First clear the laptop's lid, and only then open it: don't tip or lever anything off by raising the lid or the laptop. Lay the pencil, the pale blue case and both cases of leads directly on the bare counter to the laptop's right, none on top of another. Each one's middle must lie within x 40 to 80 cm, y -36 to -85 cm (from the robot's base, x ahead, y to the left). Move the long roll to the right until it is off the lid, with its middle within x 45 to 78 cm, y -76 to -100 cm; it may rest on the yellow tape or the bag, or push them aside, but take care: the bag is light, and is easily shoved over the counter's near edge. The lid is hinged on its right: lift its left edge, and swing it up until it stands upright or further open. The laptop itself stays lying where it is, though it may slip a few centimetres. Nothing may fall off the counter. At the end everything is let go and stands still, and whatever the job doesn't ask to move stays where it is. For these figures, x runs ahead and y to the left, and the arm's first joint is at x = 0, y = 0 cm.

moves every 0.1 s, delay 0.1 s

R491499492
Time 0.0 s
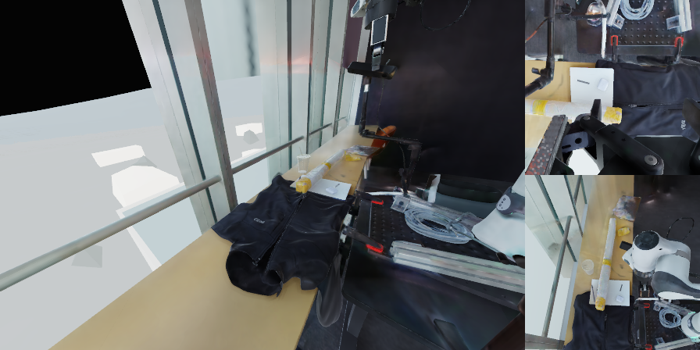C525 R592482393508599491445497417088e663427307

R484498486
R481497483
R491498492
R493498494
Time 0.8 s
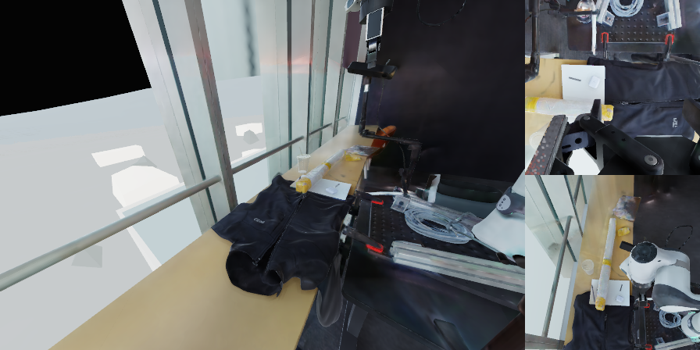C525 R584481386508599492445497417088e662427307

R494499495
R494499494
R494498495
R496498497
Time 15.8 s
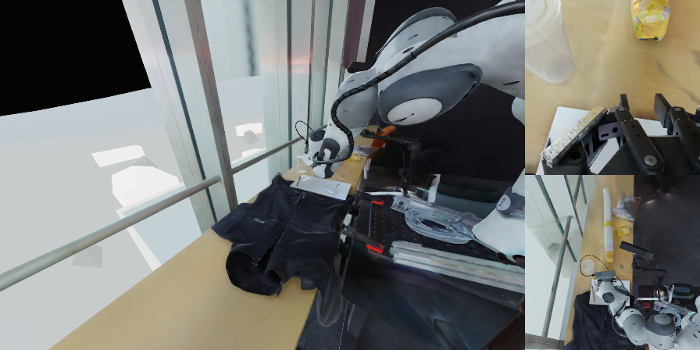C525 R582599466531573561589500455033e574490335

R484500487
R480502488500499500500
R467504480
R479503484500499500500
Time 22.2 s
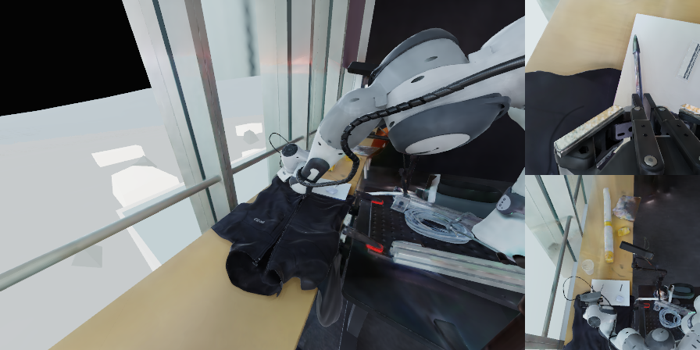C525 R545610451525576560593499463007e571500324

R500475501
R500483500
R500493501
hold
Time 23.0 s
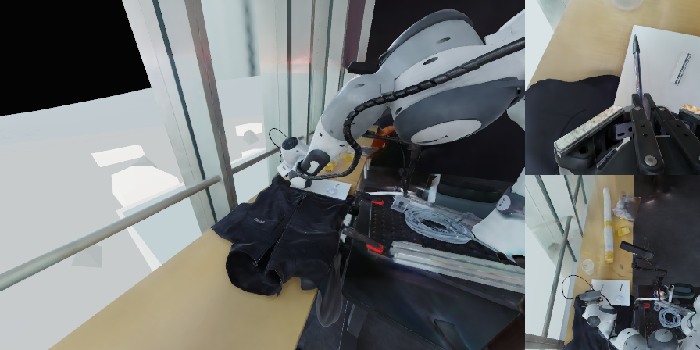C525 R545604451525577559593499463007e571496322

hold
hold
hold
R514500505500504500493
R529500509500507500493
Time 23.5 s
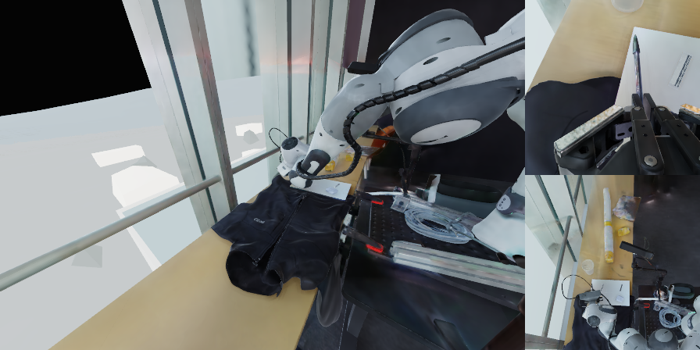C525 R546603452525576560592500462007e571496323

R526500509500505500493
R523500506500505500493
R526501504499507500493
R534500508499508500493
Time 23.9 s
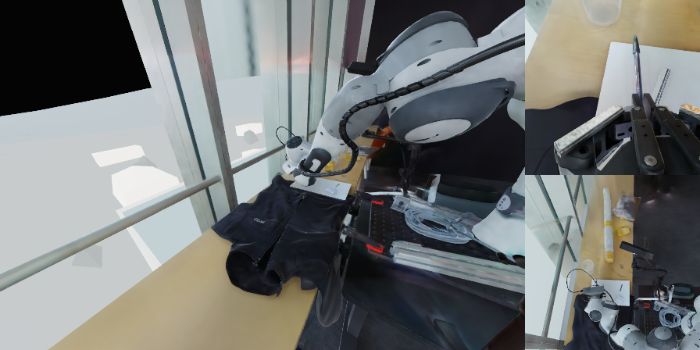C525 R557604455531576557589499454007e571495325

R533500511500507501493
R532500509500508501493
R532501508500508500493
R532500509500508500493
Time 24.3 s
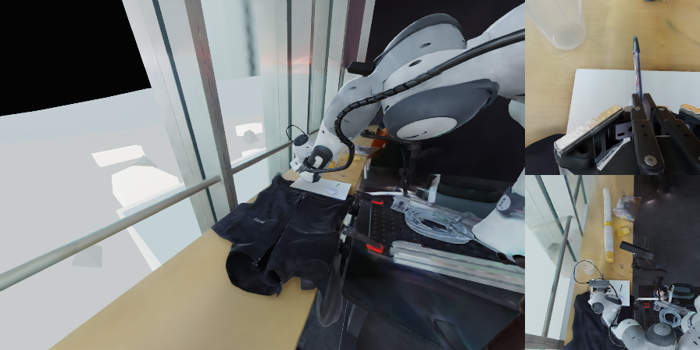C525 R571604459537576553582500443007e572495329

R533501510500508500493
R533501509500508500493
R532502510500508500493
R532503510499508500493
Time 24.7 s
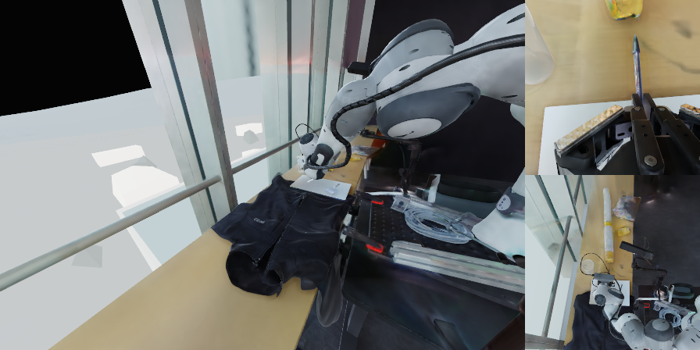C525 R585604463543576549575500434007e573496334

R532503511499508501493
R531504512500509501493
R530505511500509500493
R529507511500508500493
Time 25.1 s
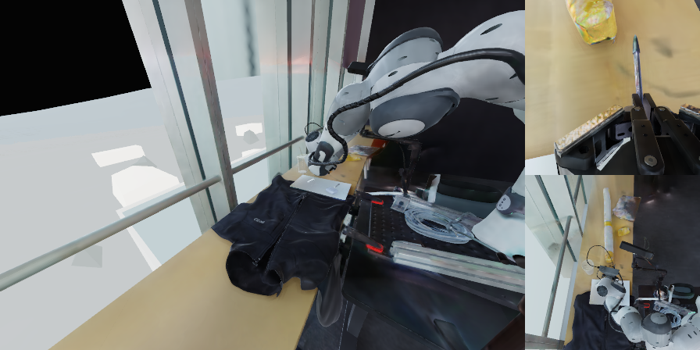C525 R599605468549576543566500425007e575497340

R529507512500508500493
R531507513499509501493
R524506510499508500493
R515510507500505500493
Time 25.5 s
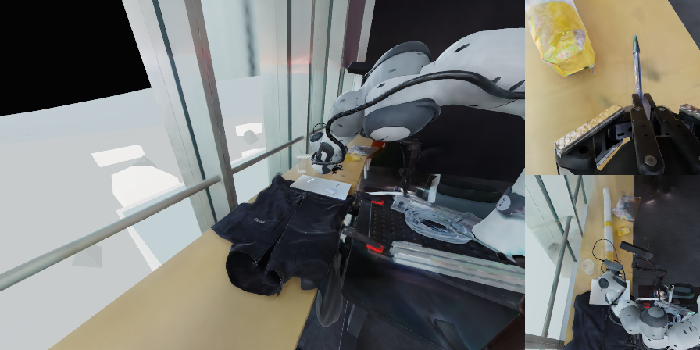C525 R612608473554576536556500417007e577500347

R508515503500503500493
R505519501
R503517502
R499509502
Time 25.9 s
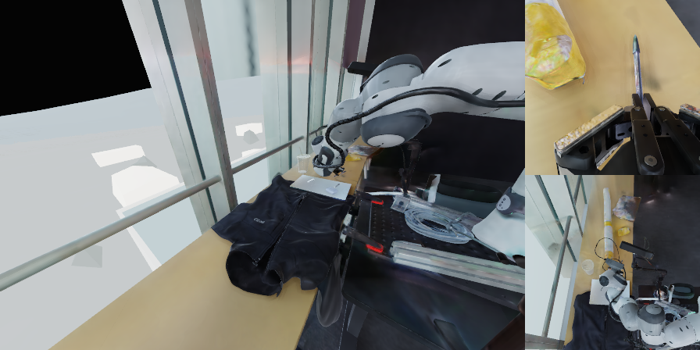C525 R616613474556576534553499415007e578505351

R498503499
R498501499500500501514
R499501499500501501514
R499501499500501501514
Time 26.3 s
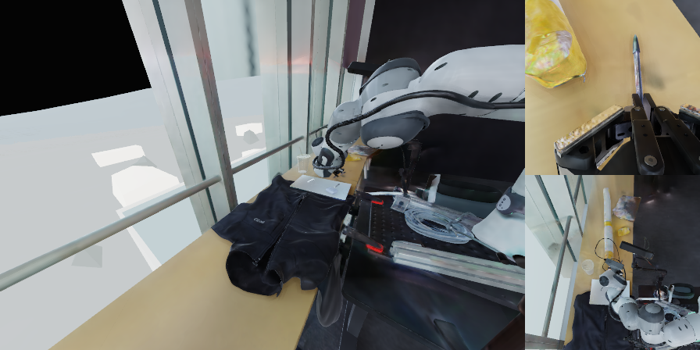C525 R616615475555576534553500415011e579506352

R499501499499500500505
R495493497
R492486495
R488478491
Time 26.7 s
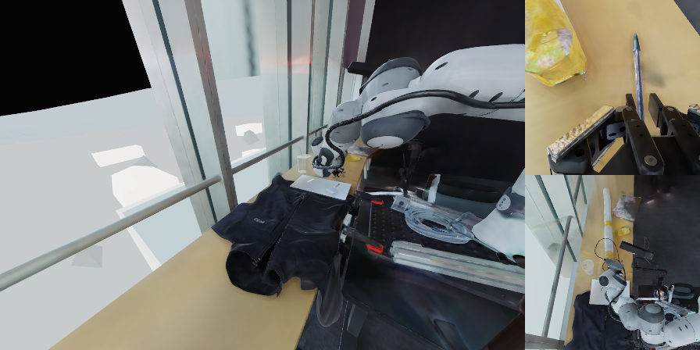C525 R615614474555576534553500415021e578505351

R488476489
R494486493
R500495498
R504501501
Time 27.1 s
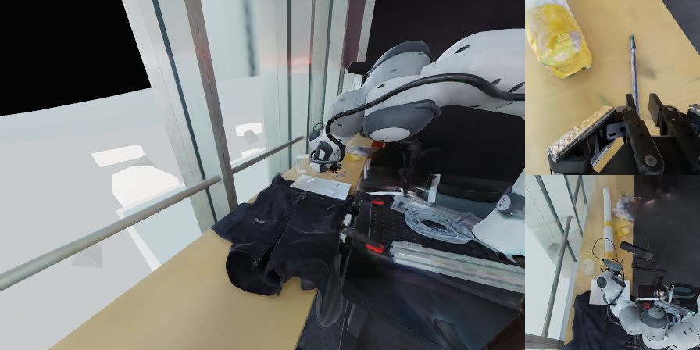C525 R610606471555576534553499415021e576500346

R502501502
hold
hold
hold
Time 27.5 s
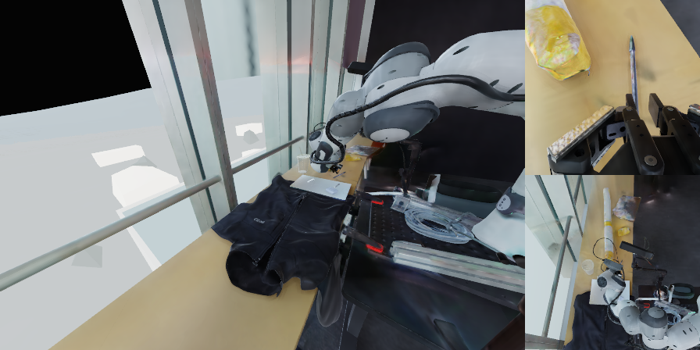C525 R611607471555576534553499415021e576500347

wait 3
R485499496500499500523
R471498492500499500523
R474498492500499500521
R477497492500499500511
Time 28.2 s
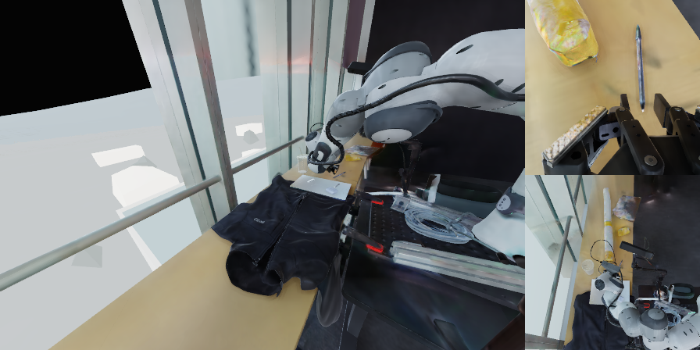C525 R603607470554577535554499416038e576500345

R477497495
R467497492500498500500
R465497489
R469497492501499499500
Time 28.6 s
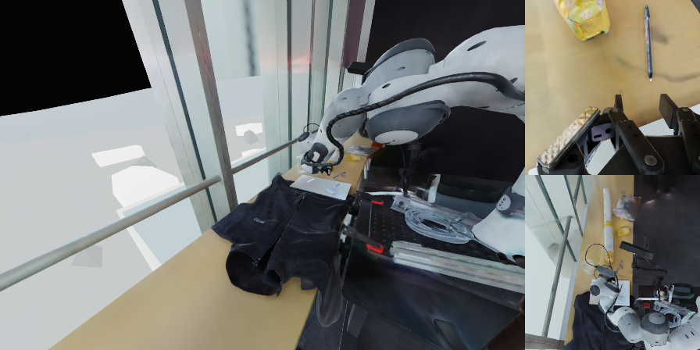C525 R592606467553577536556500417044e574500341

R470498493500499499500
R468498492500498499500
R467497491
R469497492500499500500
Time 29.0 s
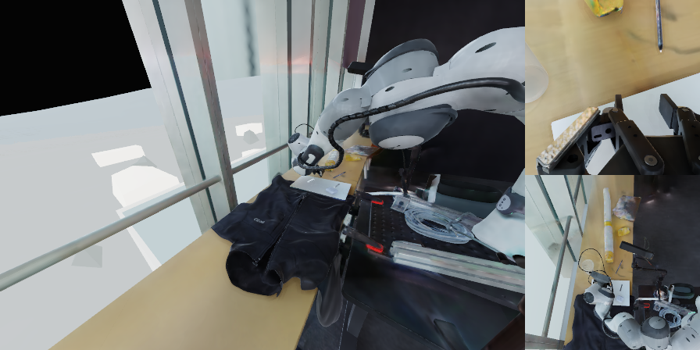C525 R578605464552577537558500419044e573502337

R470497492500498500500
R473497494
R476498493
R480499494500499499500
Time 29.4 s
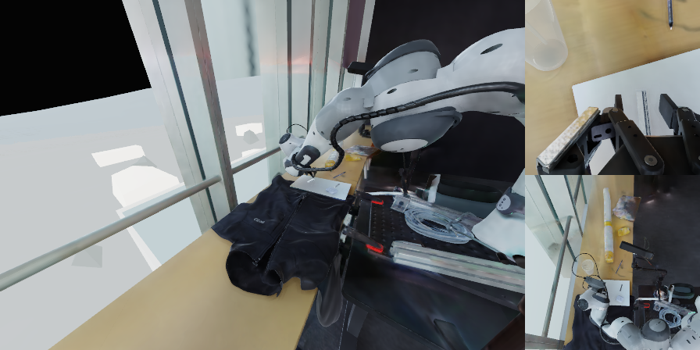C525 R566604460551577538560500420044e572503335

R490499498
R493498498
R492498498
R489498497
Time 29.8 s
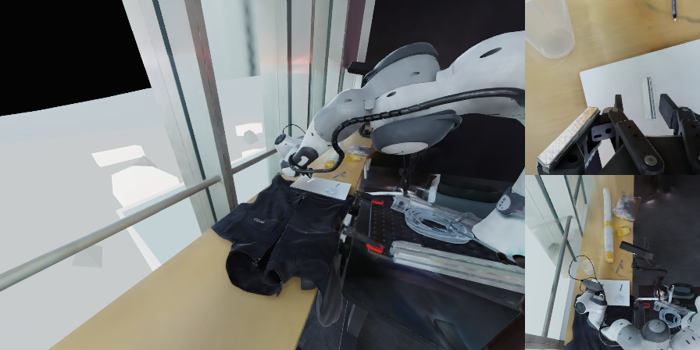C525 R561604459551577539561500421044e572504335

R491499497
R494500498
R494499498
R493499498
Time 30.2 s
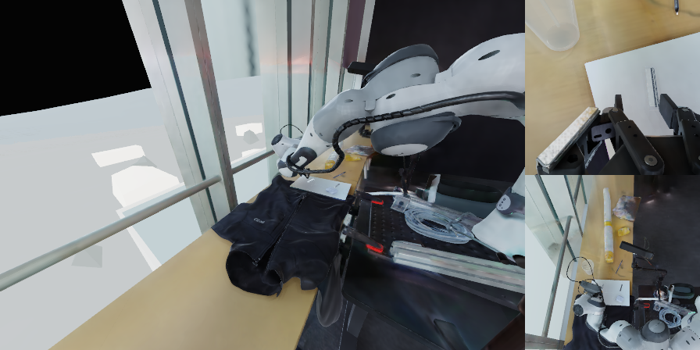C525 R557604458551577539561500421044e572504335

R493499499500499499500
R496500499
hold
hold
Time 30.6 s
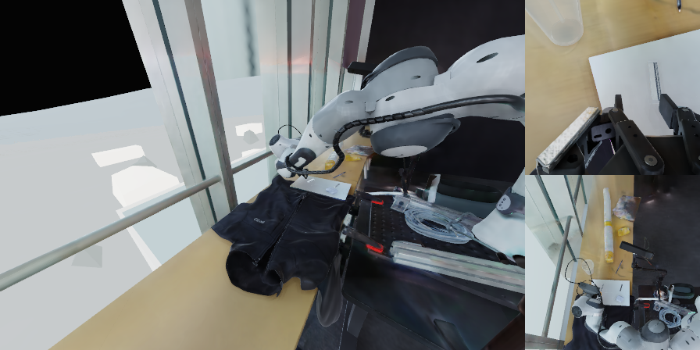C525 R555604458551576539562499421044e572505335

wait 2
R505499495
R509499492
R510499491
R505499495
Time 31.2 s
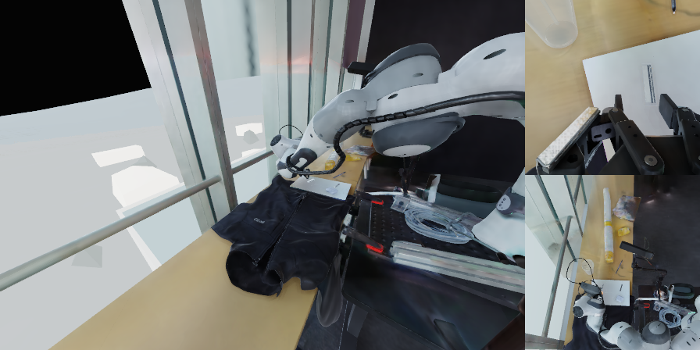C525 R557604456552576539561499421044e572504333

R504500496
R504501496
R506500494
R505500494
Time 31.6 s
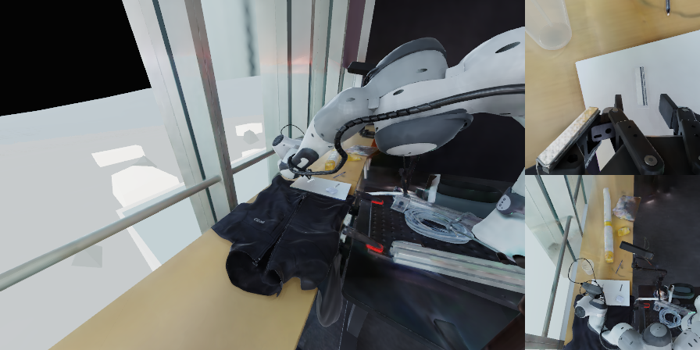C525 R559604455552576539561499421044e571503331

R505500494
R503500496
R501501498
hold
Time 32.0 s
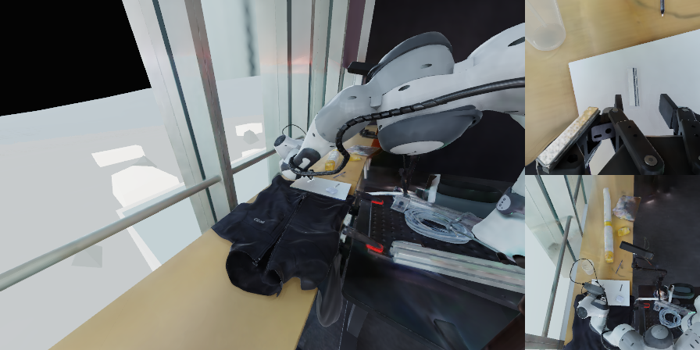C525 R561604453552576539561499421044e571502329

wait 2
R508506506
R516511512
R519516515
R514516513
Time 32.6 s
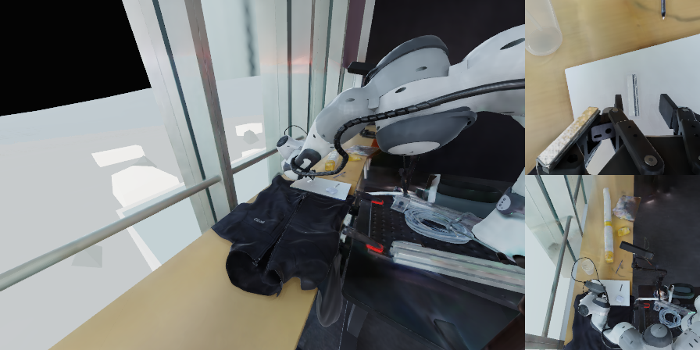C525 R565606456552576539561499421044e571503331

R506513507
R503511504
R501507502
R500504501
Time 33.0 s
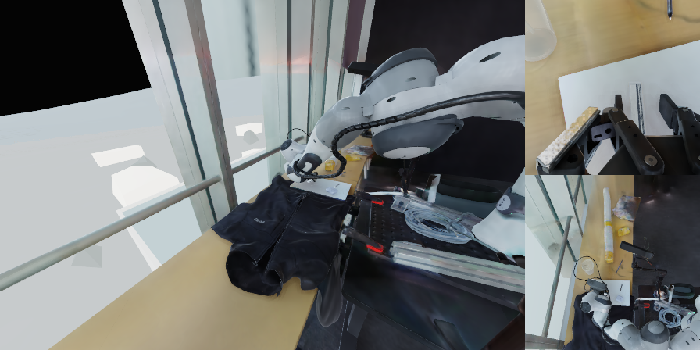C525 R569611459552576539561499421044e572506334

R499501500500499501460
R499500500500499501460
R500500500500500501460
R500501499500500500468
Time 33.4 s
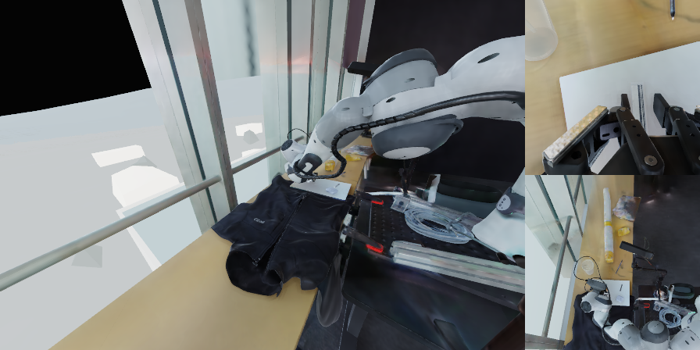C525 R569611459551576540562500422026e572506334

R499502499500500500479
R499501499500500500485
R499496499500500500485e501493502
R499491499500500500485e501489501
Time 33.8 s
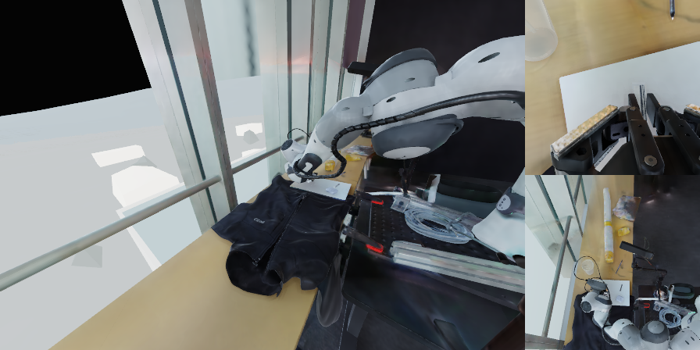C525 R568611459551576540562500422015e572505334

R500482500
R502476501
R502483500
R501493498
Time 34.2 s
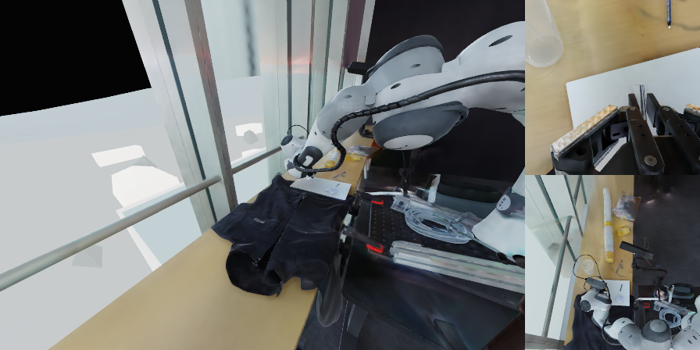C525 R568605459550577540562500422015e572501334

hold
R502500502
R501498502
R501498501
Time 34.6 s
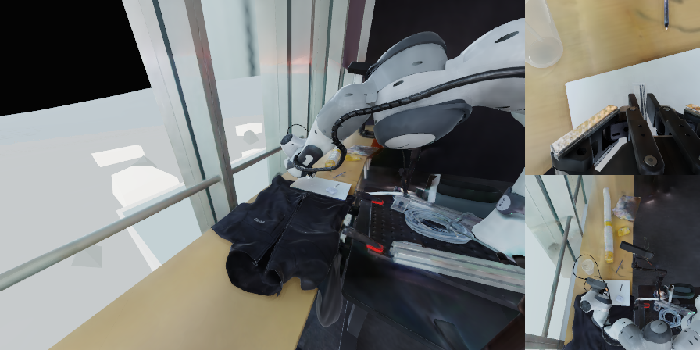C525 R568604459551577540562500422015e572500333

hold
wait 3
R512500510500498500490
R523500519500496500490
R520500518500496500490
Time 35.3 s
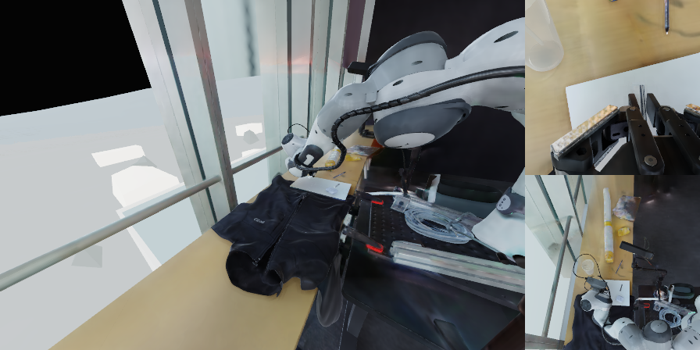C525 R571604461550576541563500423015e572500334

R516502516499496501490
R516502516499495500490
R524502522500496500490
R525505526500496501490
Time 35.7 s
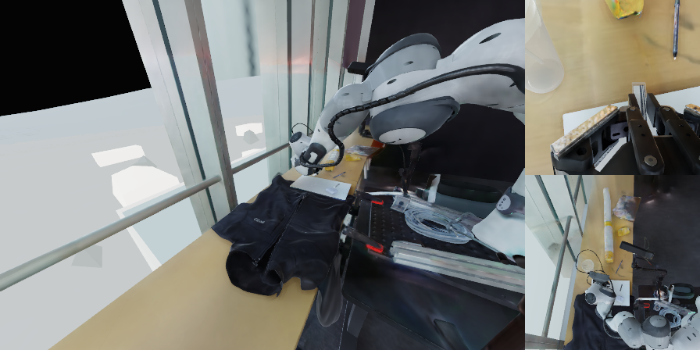C525 R580604468548576543568499426015e574499339

R520506524500495501490
R519507523500496501490
R521509525500496501490
R519511526500496500490
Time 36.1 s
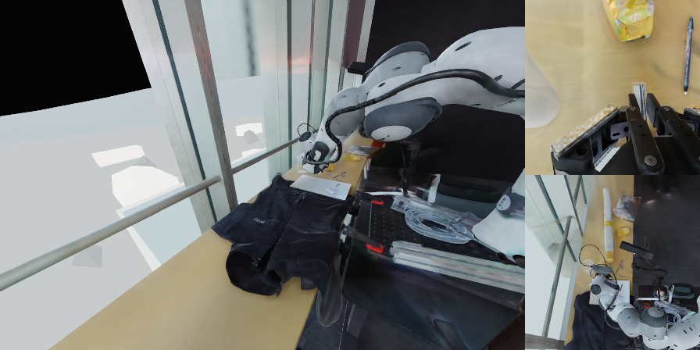C525 R590606478545576546572500430015e577500347

R512509518
R507512511
R502514506
R503517505
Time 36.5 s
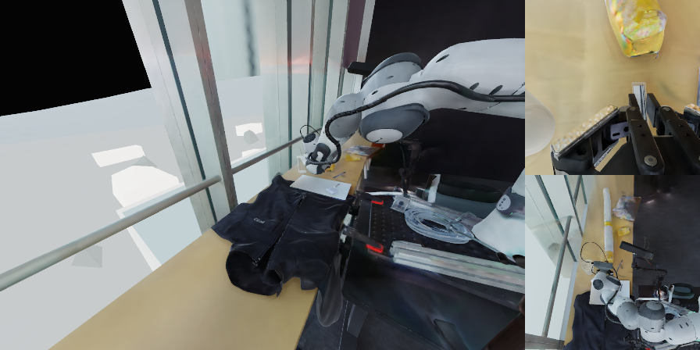C525 R595610484544576547574499432015e580503354

R502517505500499501490
R498509502
R498503500
R500500501500500500514
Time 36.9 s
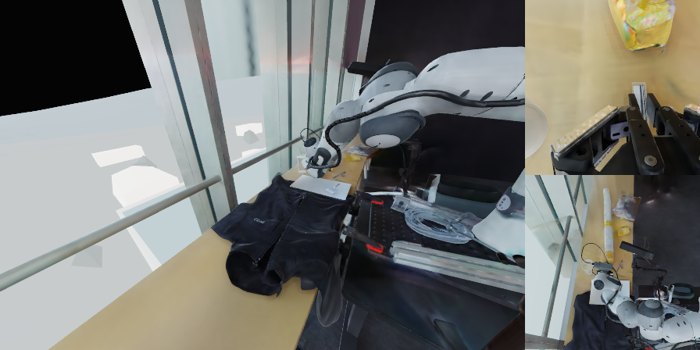C525 R595615485543576548574500433015e581507356

R500501500500500500514
R500501501500500500514
R500500501500500500507
R497493497
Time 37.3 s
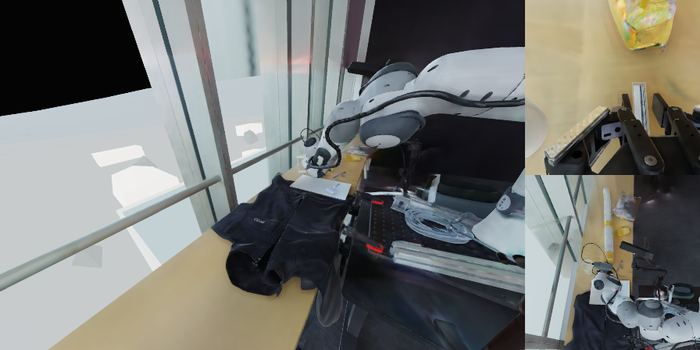C525 R595615485543577548574500433029e580506355

R494486493
R491479488
R491476486
R496486491
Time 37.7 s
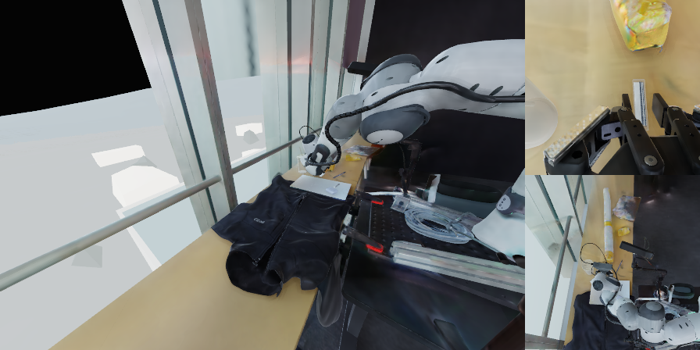C525 R592609483543577548574500433029e579503353

R500496496
R503503500
R501502501
hold
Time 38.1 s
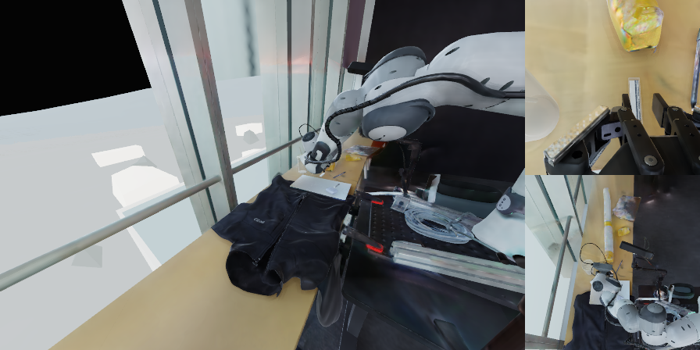C525 R592607481543576548574500433029e578501350

hold
hold
hold
R497496485500502500540
